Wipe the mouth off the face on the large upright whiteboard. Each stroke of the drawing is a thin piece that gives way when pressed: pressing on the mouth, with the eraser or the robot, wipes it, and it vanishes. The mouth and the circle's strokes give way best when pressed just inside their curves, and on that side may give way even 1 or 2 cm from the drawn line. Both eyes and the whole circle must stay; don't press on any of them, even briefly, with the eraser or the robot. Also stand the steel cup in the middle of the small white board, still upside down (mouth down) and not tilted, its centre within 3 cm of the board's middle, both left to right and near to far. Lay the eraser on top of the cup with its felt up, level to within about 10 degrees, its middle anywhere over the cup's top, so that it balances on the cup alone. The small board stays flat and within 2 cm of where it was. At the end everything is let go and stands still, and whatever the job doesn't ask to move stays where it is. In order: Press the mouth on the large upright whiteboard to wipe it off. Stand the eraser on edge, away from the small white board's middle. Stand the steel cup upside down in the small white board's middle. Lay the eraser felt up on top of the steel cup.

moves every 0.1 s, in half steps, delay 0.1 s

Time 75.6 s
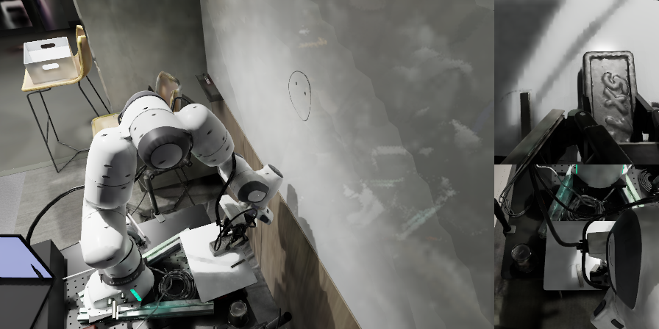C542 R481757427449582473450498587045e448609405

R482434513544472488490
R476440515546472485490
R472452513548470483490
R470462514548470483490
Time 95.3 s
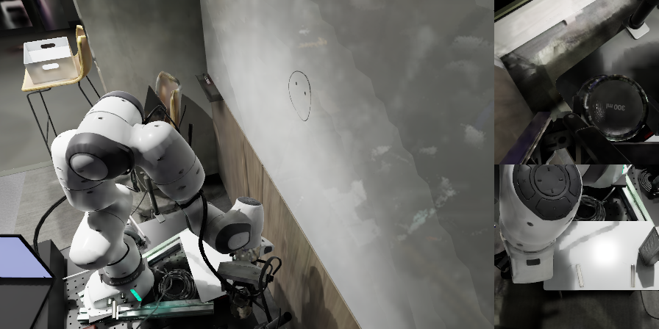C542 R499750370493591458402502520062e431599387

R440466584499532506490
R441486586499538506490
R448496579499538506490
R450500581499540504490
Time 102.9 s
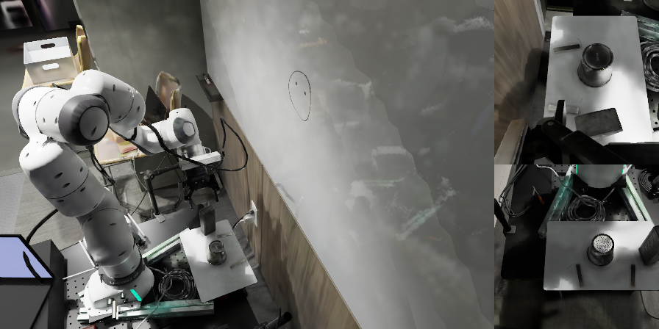C542 R466723441527576440411497455089e403597399

R513516514498472498500
R511518514496472501500
R509518515496472501500
R509516515496476501500
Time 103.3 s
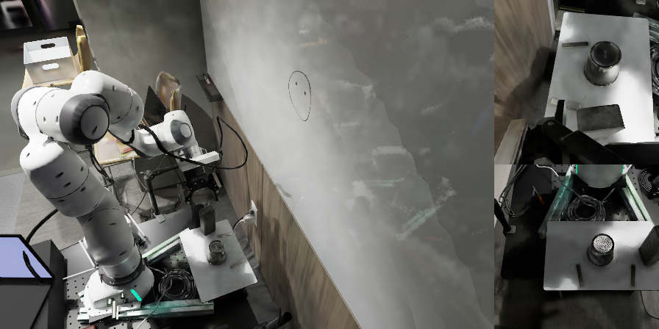C542 R466725442533575442416496447089e403597399

R510510512498482500500
R510506510500486500500
R512502508500490500500
R512502508500490498500
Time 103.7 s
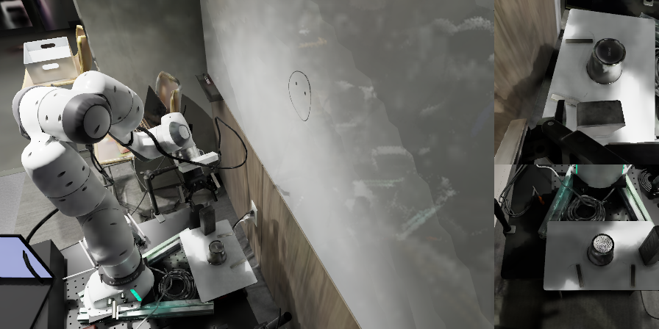C542 R466726443535574443418495442089e403597400

R514500508500490498500
R512500508500490498500
R509502506500494500500
R505502503
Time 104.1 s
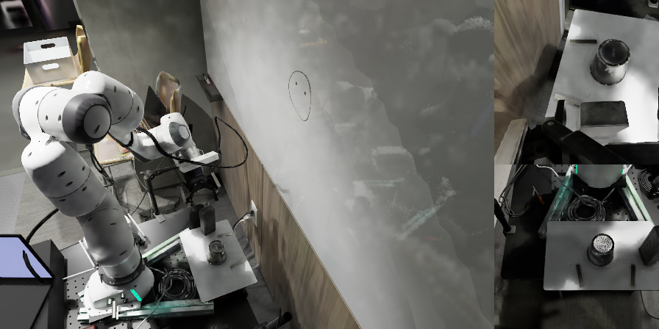C542 R467726443537574444420495440089e403597400

hold
hold
hold
hold
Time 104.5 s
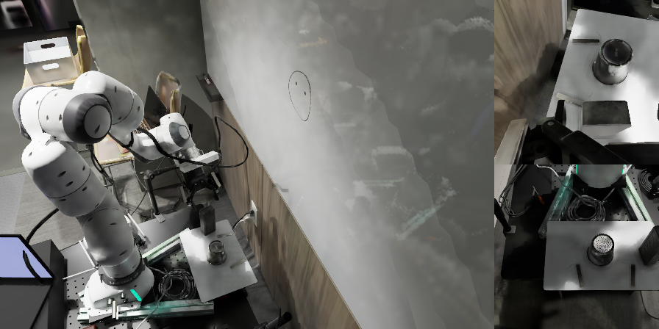C542 R467727444538574445421495439089e404597400

R500504502
R500510502
R501512504
R499516504
R499518504
R499516506
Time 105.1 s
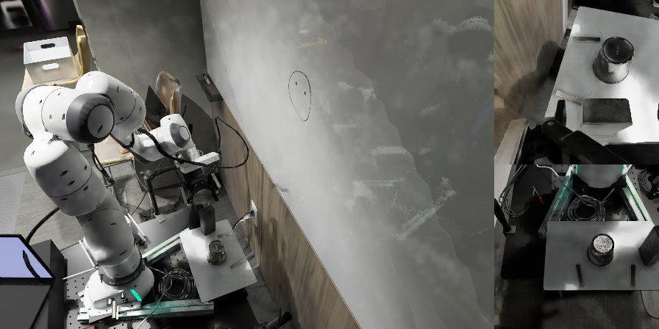C542 R467728444538574445422494438089e405597401

R499518506
R499518506501504496500
R499516506501504496500
R499516506502506498500
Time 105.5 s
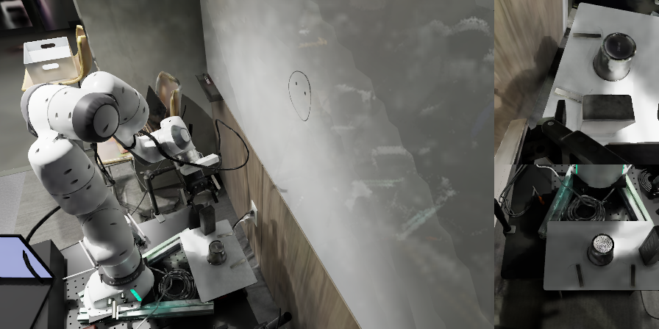C542 R467731444538574445422494438089e407597402

R501518506502506498500
R503516507502506498500
R503516507502506498500
R503518507504506497500
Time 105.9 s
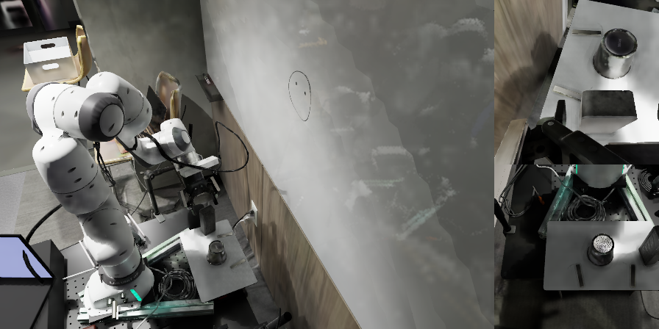C542 R467733444538574445422493438089e409597403

R503516507504506497500
R505516505502506498500
R505518505501506496500
R505516505501506496500
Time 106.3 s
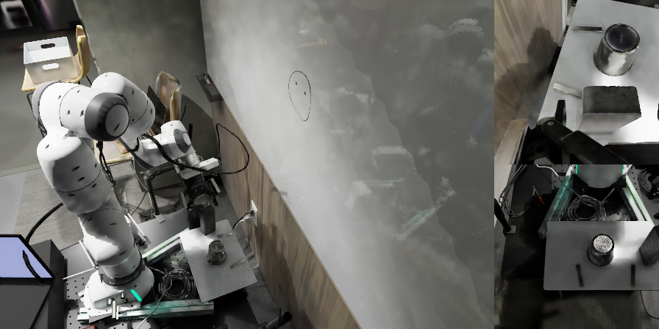C542 R467735444538574445422494438089e412598405

R503518507502506498500
R503518507504504497500
R503516507504504497500
R505516505504506497500
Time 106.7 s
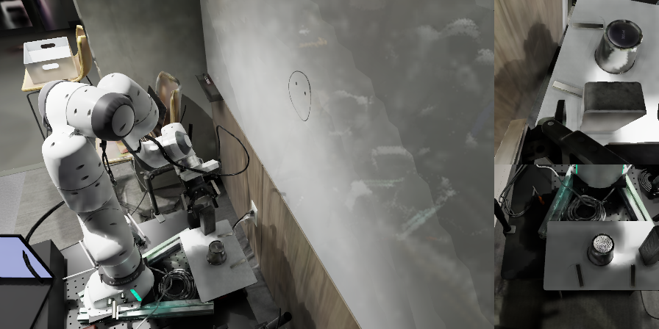C542 R467738444538574445422494438089e414598406

R505518503502506498500
R505516503502506498500
R505512505502506498500
R505508505502506498500
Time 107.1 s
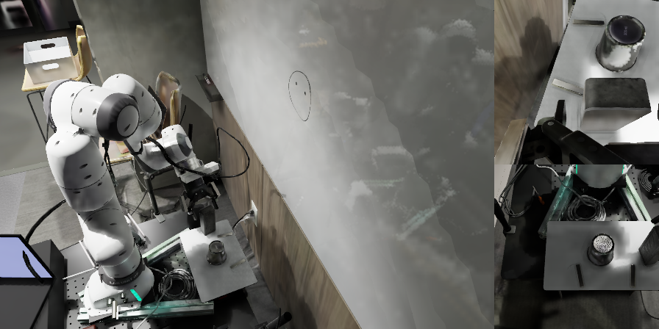C542 R466740444538574445422494438089e416599408

R505504505504506497500
R505500505504506497500
R505500505503506495500
R505500503
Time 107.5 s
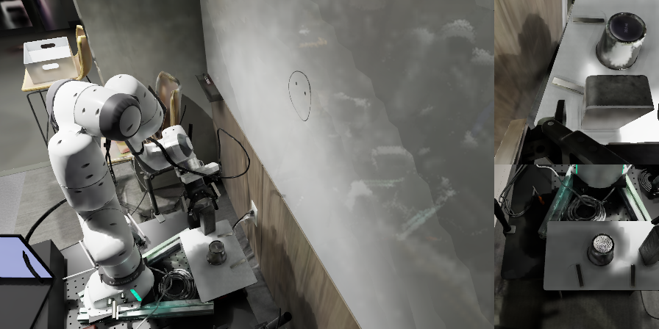C542 R467741445538574445422494438089e417599408

hold
hold
hold
hold
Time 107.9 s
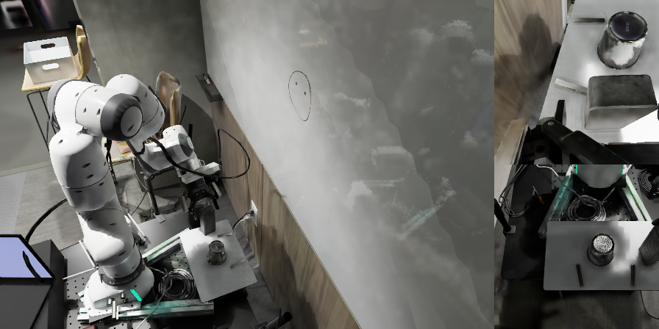C542 R467741445538574445420496440089e418599408

hold
hold
hold
R500498500498500500460
R500498498498500500460
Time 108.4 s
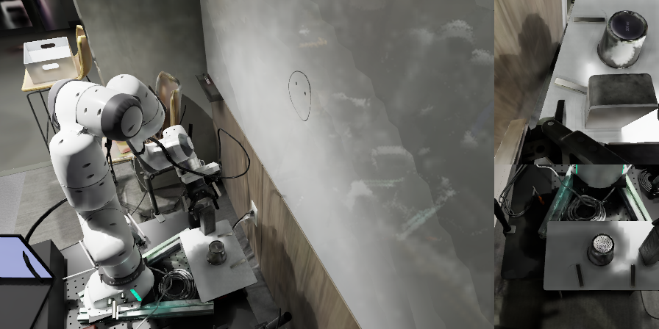C542 R467741445538574445420496440087e418599408

R500498498498500500460
R500498498498500500460
R500498498498500500460
R500498498498500500460
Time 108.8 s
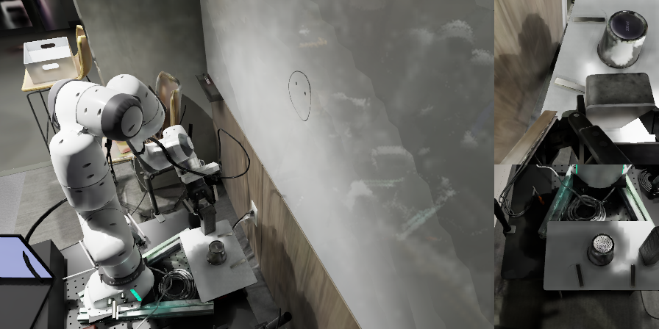C542 R467741445538574445420496440050e418599408

R500498498498500500460
R500498498500500500460
R500500500500500500460
hold
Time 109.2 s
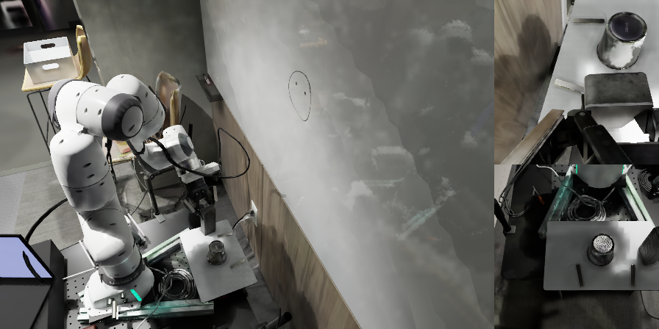C542 R467741445538574444420496440045e417599408

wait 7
R500488500507502505490
R500476500516504509490
R502462498530506517490
R504450491541508521490
R516450475546508520490
R521454461550508519490
